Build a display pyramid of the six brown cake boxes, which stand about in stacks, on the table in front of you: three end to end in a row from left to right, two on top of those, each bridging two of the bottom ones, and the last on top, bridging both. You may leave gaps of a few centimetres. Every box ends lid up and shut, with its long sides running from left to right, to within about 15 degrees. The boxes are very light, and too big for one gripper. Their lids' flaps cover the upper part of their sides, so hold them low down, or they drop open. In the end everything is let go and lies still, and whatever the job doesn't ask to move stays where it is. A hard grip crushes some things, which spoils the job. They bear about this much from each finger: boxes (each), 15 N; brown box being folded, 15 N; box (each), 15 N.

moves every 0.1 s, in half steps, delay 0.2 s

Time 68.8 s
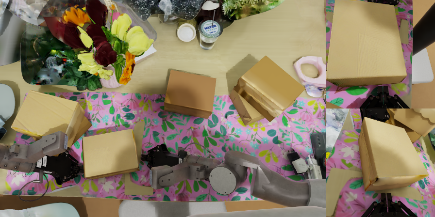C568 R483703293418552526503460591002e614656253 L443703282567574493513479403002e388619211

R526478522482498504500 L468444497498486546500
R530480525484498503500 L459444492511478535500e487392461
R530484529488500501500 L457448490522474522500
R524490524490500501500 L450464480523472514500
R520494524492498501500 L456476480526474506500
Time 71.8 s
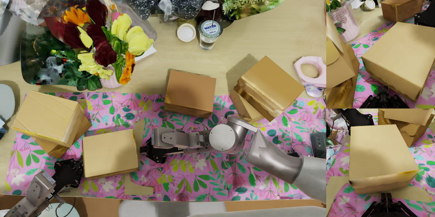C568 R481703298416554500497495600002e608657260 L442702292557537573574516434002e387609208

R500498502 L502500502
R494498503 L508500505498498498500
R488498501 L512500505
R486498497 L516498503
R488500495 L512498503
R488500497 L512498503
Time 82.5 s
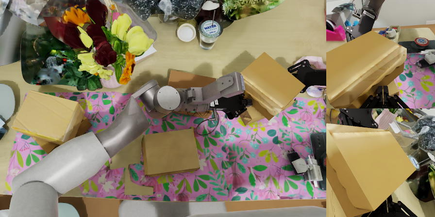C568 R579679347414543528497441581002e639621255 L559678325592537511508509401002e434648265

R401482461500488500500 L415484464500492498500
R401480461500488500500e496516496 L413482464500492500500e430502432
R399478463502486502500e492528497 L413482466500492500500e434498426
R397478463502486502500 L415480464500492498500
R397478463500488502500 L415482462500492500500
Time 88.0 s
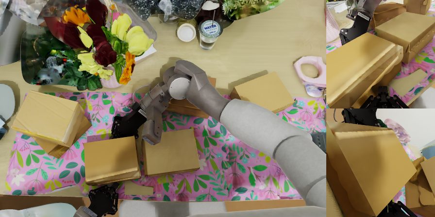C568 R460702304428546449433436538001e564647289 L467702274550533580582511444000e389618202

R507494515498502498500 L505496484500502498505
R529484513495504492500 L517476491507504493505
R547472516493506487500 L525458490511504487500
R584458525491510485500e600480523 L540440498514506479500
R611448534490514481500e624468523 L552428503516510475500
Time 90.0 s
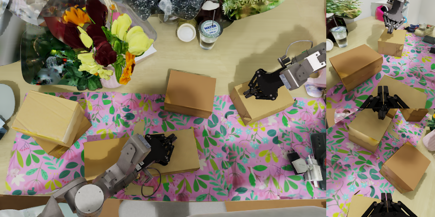C568 R558678331428567482453471583002e633617270 L509679303575531558562498421002e398640215

R617512536501528494500 L564502550490514527500
R615522538501528494500 L573508543491518533500
R613528538499528494500 L577514541493520538500
R603544537496528496500 L585526538498522546500
R593558538494528497500 L591538534501524554500
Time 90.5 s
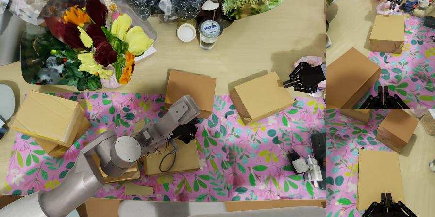C568 R587681341430571500472473592002e637614265 L525682315569558543550504414002e414651239

R558570529490520501500 L583546519507524553500
R526572520490514503500 L567550512516524548500
R503556512492508503500 L544546502513518535500
R497540506494504501500 L526534498508512523500
R500518504 L510518499503504512500
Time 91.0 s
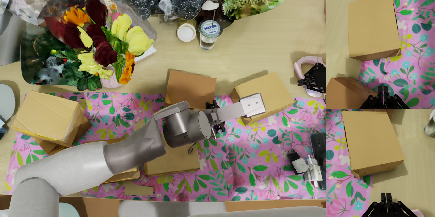C568 R603696348430571508489479597002e633620270 L544692321546581537527527407002e437646268

R502506500 L500508498
R504502500 L498504498
R504502500 L498504500
R504500500 L498504500
L498504498
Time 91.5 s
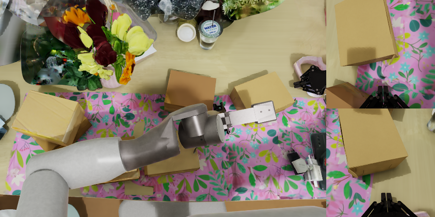C568 R602700348430571507490480597002e630622272 L546695321541583537522531407002e443644272

L498504498
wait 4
R496506502 L504514504
R490512501 L509526511
R464518493500502498500 L528536521
R443518485 L546538528
R444510475 L546524524
R456506478 L538510519
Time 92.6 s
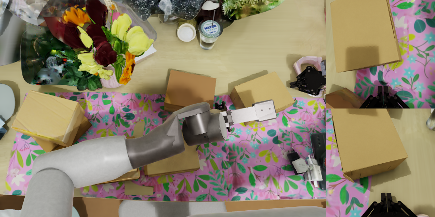C568 R598702349431572509492480598002e631622271 L550701324541583538522531407002e447644272

R469502485 L529500515
R477502488 L519498508e515484513
R489498493 L508496503e503484512
R494496495 L501492506
R496486498 L502482504
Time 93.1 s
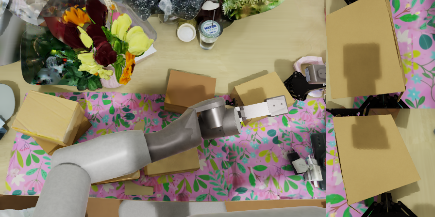C568 R590703345431572509491480598002e634621268 L557703328541584537522530407002e455643275

R496476500 L502474500
R496472502 L504470500
R496474502 L502472502
R494484499 L502482502e493484509
R494492501 L502492502e495488508
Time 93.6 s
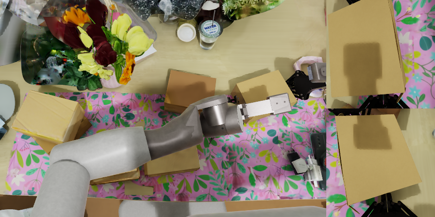C568 R590699345431572508491481598002e635619266 L557699328540584537521531407002e455641276

R494496501 L500496504
R494496501
R494496501
R494496499
R496498500
hold
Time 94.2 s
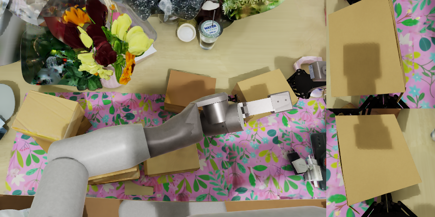C568 R590698345431572508491481598002e636618266 L557698328541584537522531407002e455639277

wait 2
R495496492 L501494492
R491492485 L499490486
R487490465500502502500 L490488473498502498500
R480488450500506502500 L483484462498504498500
R469496423498508502500 L467490447
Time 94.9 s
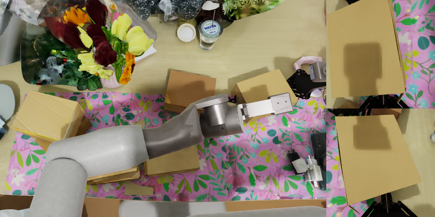C568 R589696343431572510492479598002e637616263 L556696326540583537521531407002e453639277

R458504406496508504500 L455498438500506498500e439504487
R457510392494508503500 L454504428498506500500e437504482
R459510390496508504500 L454502428
R469516393496506504500 L467510423
R475522399496504502500 L477518424
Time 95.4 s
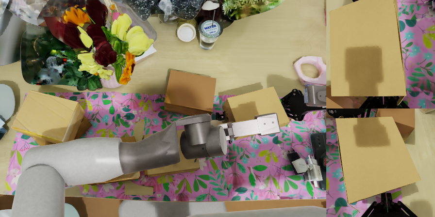C568 R579695323430569517503479598002e643604250 L545695311541583536518532407002e440642273

R484530430 L487530447
R490538457 L495538469
R494530481 L499530488
R495522490 L500520496e497488510
R504510496 L486510501e483476513
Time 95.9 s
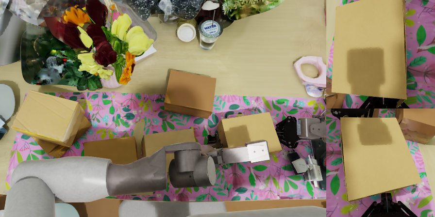C568 R576701310430569518506480598002e644598246 L542701299542584535517531406002e434646267

R510506497 L470504501
R512504497 L472488500
R510506497 L482474496
R504504496 L488448499e485472515
R500504496 L486432501e484464519
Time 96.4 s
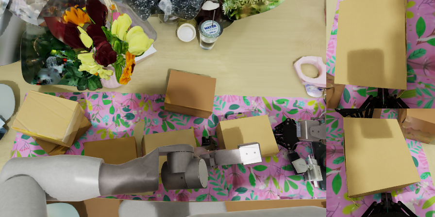C568 R576703309429568517505480598002e644599247 L538701299543583535518530406002e431642269

R482504494 L485428507
R465504491 L488432505
R451502488 L492460505
R447500489 L495484510
R455500490 L496502502e496464518
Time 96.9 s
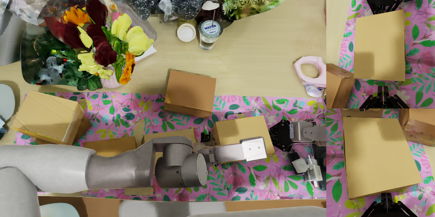C568 R572703308430569518505481598002e644600247 L536686298543584534518530406002e428634273

R464500493 Le498456522
R482500496 L493502505
R496500500
R504502502
R504502502
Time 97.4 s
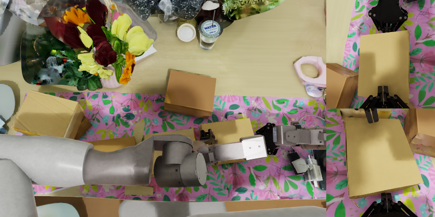C568 R562703306429569517505481598002e644602248 L535685298542583535517531406002e428629276

R504502502
R504502502
R504502502
hold
hold
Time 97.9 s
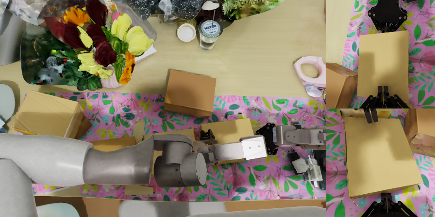C568 R562703306429569517505481598002e644602248 L535685298542583535518531406002e428628276

R514500503
R528500504
R524498506500502500500 L498500500500502500500e499460516
R513498509 L496500498e496448520
R510484525499504506500 L478494500500506502500
R514472541501506512500 L471492489494510499500
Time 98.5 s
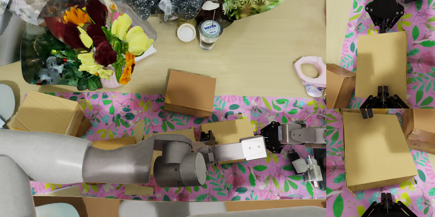C568 R566703307429569517505481598002e644601248 L535686298543583535517530406002e426624277

R514464566503506516500 L438476503492510501500
R513460579504504520500 L411462510492510503500e422388469
R503466579504498522500 L395456531495506506500e420386455
R494480568502494520500 L390462543497506508500
R477490558502490520500 L383484554499502506500
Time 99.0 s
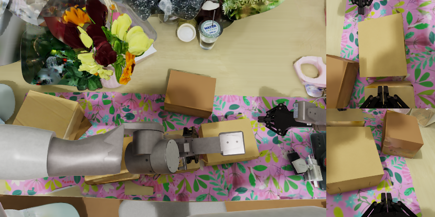C568 R568695320421558520511481598002e643605251 L521681298544586525508524403002e414607273

R465496551500486520500 L376502561504498504500
R456508538496484518500 L384534568508494501500
R451514530497484516500 L395556573510494497500e459528444
R448522516493486511500e459566537 L423576580513492489500e473556464
R447526507491486507500e459560531 L450584588518490479500
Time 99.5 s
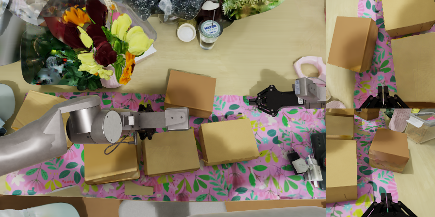C568 R561694332410543509502484599002e637619262 L493681314541586529505530405002e400595259

R458528496490490503500 L484568591522492476500
R469530491488494499500 L504552589520494476500
R483520492492496499500 L518528564514498481500
R491514493 L514512545509498487500e513538509
R498508496 L512500523505500492500e506524501
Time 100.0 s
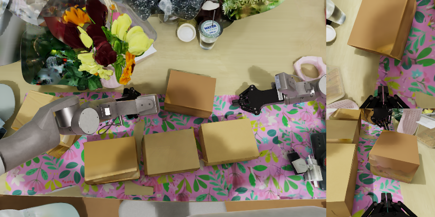C568 R551700333408540497494492599002e629630269 L485697337553571547516545412002e399609257

R500504498 L506498505
R500504498 L506494499
R500504496 L504494498
R500502496 L504496498
L504496498
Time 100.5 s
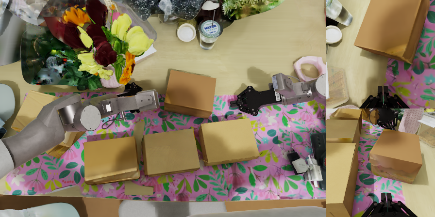C568 R550701333408540497493492599002e628631270 L487698341555568549519548414002e400613258

L502496500
hold
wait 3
R492504501498500498500 L509508507
R484508503 L517518516
R457506508 L543524518
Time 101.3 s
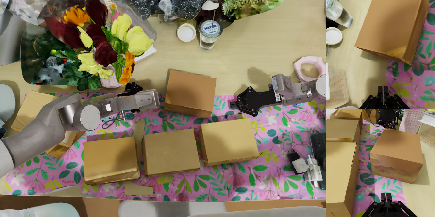C568 R550701332408540497493493600002e627632270 L487698341555567549519547414002e401613259

R435506512500502500500 L561522517
R437500511 L562512507
R449496506 L548504500e521528512
R467494507 L530500499e510522503
R478494504 L522500496
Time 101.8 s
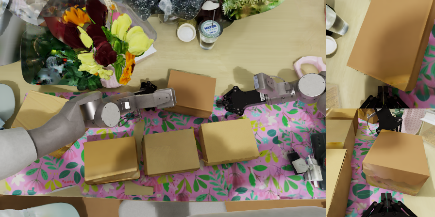C568 R539703334409541497494494600002e624634272 L498702344555568549518547414002e408618265

R490494503 L510498497
R496492502 L506494499
R496480502 L504482498
R496470502 L504470500
R496466502 L506466503
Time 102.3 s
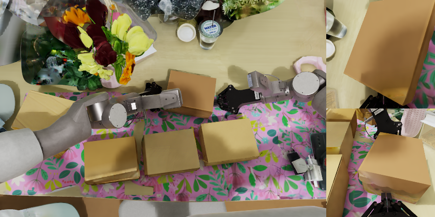C568 R536703335409541497494494600002e623634273 L501702344555568549519547414002e409620265

R496468502 L506468503
R496480504 L504480500
R496490504 L504490500
R496494502 L504496498
R496494502 L504496498
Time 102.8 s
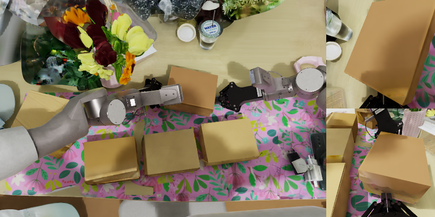C568 R536698334409541497494494600002e626632272 L501697344555568549519547414002e407617265

R496494502 L504496498
R498494502 L504498498
R498496502 L504498498
Re498508496 L504498498
L504498498
R496500498
R496502496
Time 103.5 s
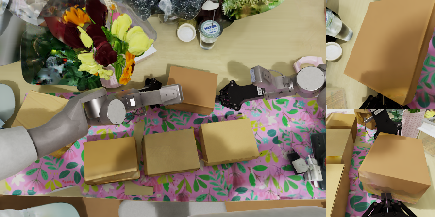C568 R536697335409541497494493600002e626632272 L501696344555568549519547414002e407617265

R498502498
hold
R498492496 L504492496500500498500
R501484494500498500500 L507482493
R505464488500494502500 L511462485501502494500
R509450487500492502500 L514448479501502492500
R512436479502486500500 L513434461499502488500
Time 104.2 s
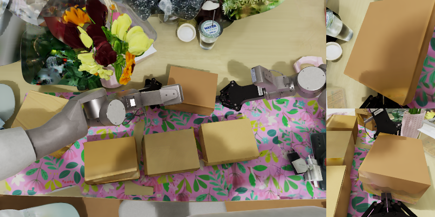C568 R536695334409541496493494600002e627631271 L502694343555567549520547414002e406617264

R513428467502482500500 L515426445499504484500
R512438457502480500500 L514436427500506482500e459504442
R511452447502478500500 L513450415500506480500e458514432
R508470436500478500500 L511472403498504478500
R506482432502478500500 L511486401500504478500
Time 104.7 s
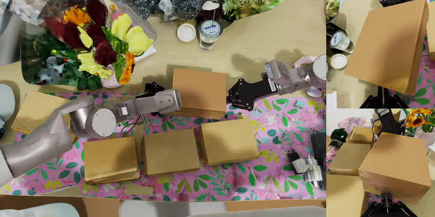C568 R539680325410541483479494598002e631625269 L504679330564560547523544413002e398614254

R504498426500478500500 L511502397500504482500
R505508422500480498500 L511512393499504484500
R506520426500482498500 L511522403499504486500e485522440
R506528432498484500500 L512530413497502486500e492526449
R502534452498492500500 L507534442497500492500
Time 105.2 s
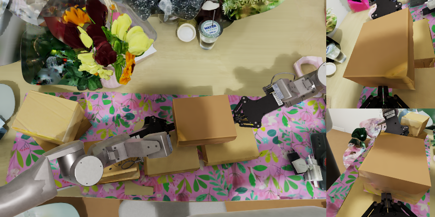C568 R541677308415541467461493592001e635621265 L506677306575548546527541413002e391616239

R501536468 L505538464
R499528484 L503528486
R501520490 L503520494
R498510496 L500508500
R498506496
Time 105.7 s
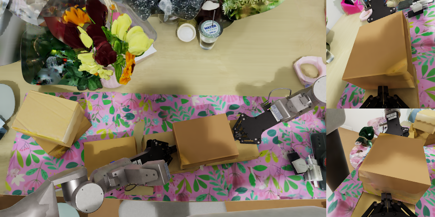C568 R542684300417541463457493590001e636621264 L508684295577545545528539412002e391620233

R498504498
R498504498
R498504498
R498502496
R498502496
R498502496
R514502499 L486500497
R528502502 L470500493
R526502504 L474502498
R518500506 L484504503
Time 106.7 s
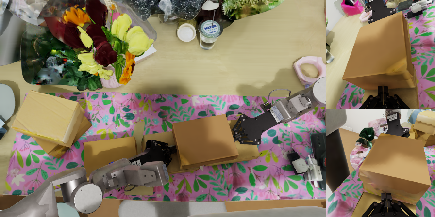C568 R543684299417540462456493589001e636621263 L507684295578544544528539412002e390620232

R512478503501504492500 L488488505496502500500
R514460503501506488500 L481476506494504499500
R505430508506510482500 L454450520492506501500
R497412512506516478500 L431434526488508503500
R475420514510516479500 L400432541493506507500
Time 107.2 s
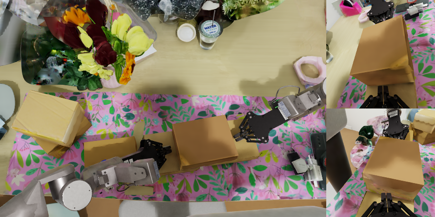C568 R545678300418545465459496591002e638617261 L503680294580545539525534409002e388615228

R455442514510518481500 L384440546495504508500
R431462510507516485500 L369456551497498510500
R419476509507514487500 L363464552499496510500
R403486506507514491500 L361476548501496510500
R393492505505514492500 L357482550503496512500
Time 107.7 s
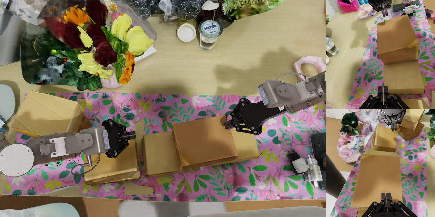C568 R534663303422560481475497597002e640610259 L479665300581552528516526405002e386604215

R383500502505512492500 L357490546501496512500
R375504501505512492500 L357494548503494512500
R370508497503512494500e403594574 L360500544503494512500
R366510494502512496500e384600566 L364504542503494512500
R362516492500514500500 L370508541505496512500
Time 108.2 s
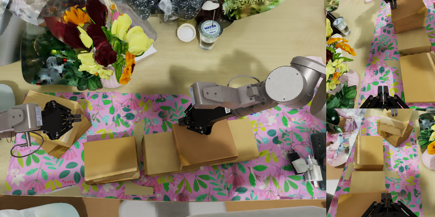C568 R505664305426567496489495599002e626624275 L445662310576559528513529405002e386602212

R366524494498516498500 L374512539505498512500e502526528
R370538493496516496500 L376516535505498512500e503532536
R372546491496516496500 L379522534505498512500
R394560491495516493500 L393524527501500512500
R415566490495516493500 L411518526501502510500
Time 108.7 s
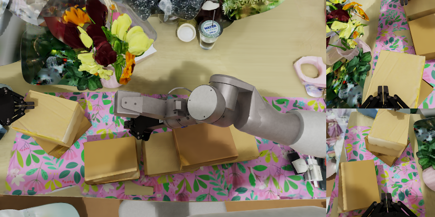C568 R471669305429570508504493600002e595645286 L415664318569565530509534406002e386606219

R448558495494514495500 L438512521503500506500
R470546493494508495500 L461508515502498504500
R490528503496504496500e490500501 L478504504
R500514504e501494506 L488504501
R505506510 L492502499
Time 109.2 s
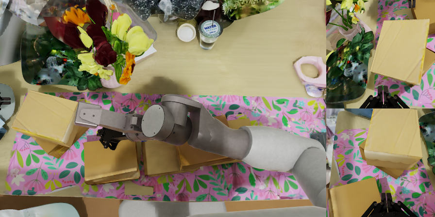C568 R455681303432572512514496599002e575654283 L400667323566569530504536407002e387609229

R505506508 L492502499
R505506508 L492502499
R505506508 L494502499
R504506504 L496502500
R502504502
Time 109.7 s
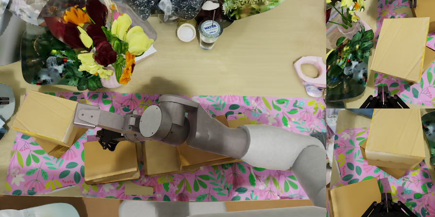C568 R455682304433573512514496599002e575653283 L399667323566569530504536407002e387608230

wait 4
R498502500 L500514500
R496506502 L500526500
R479510506502502500500 L506556499
R467514509 L512576499
R449512510e458484516 L517570493
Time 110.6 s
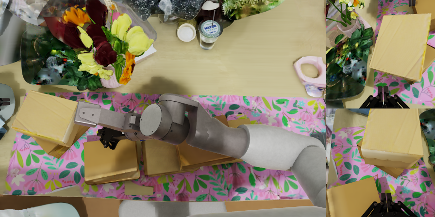C568 R454683305433573513515496599002e574653284 L399671323565569531505537407002e388609230

R436508516e448476522 L519552492
R444500515 L521528492
R457496510 L525514490
R471496506 L521504492
R482496502 L517502491
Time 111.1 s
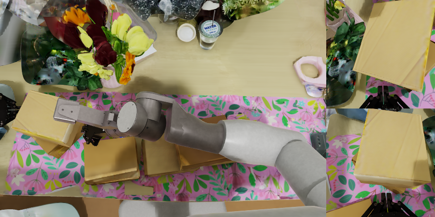C568 R442686308433573514516496599002e564650286 L403683323565569530505536407002e388612231

R490494501e498480518 L510500495
R494492499e504476522 L504498496e498486500
R499482506 L502488498e498484500
R500474504 L502476498
R498470502 L504472500
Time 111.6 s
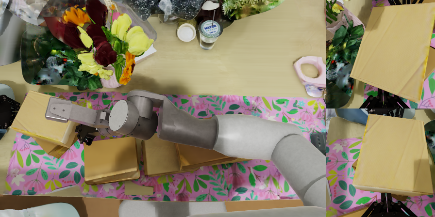C568 R439685308434574513515496599002e561647289 L405683322565570530505536407002e388611229

R496470500 L502476500
R496480500e501482514 L502484500
R494488497e503484514 L502492500
R498494502
R498496500
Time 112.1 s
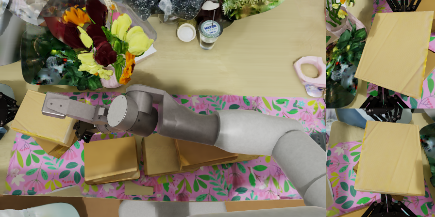C568 R439680309434573513516496599002e561644291 L405678321565570530505536407002e387609228

R498496500
R498496500
R498496498
R498496498
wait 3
R498504500 L500508500
R498508500 L500514500
R502512500 L498518502
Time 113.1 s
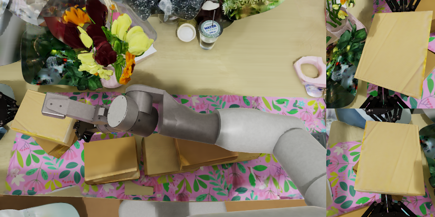C568 R439680309433573514515495599002e562643291 L405678321565570530505536407002e387609228

R506514501 L496518502
R508520499e513490511 L494520499
R508528499e513488511 L492520499
R510524505 L492518499
R506518505 L494512499
